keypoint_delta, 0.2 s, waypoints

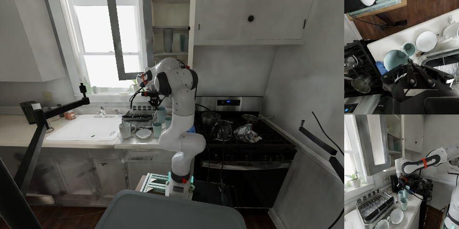R -132 433 1136, 13 99 -2, -93 13 33, 3. Camera 705, 0 39 92, 100 0 0

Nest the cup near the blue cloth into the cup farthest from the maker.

R476497499494500500501499494
